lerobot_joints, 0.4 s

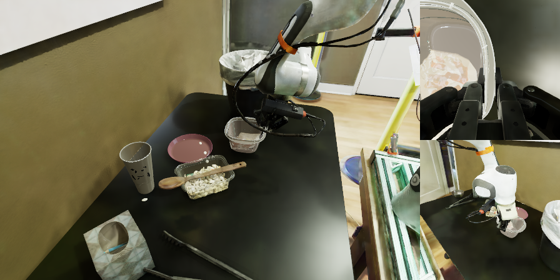R joints -11 24 -12 -137 46 166 12, 468 -230 91, 21 3 -98, -96 -19 -21, 13. Camera 356 563 654, 32 -73 -61, -93 -38 -4
{"j1.pos": -10.9, "j2.pos": 23.9, "j3.pos": -11.8, "j4.pos": -136.8, "j5.pos": 46.1, "j6.pos": 166.1, "j7.pos": 12.0, "grip.pos": 15}

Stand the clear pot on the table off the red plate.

{"j1.pos": -14.7, "j2.pos": 25.6, "j3.pos": -7.2, "j4.pos": -136.5, "j5.pos": 51.3, "j6.pos": 168.2, "j7.pos": 6.2, "grip.pos": 0}
